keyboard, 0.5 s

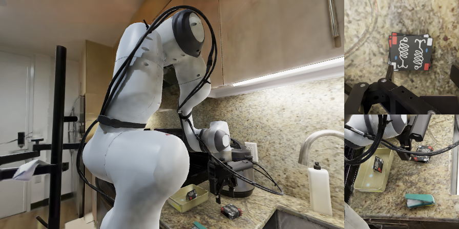R 222 347 629, 3 100 -4, -88 1 -48, 78. Camera 404, 0 -6 100, 100 4 0

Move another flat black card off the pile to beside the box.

> d7 f12 s6 e2
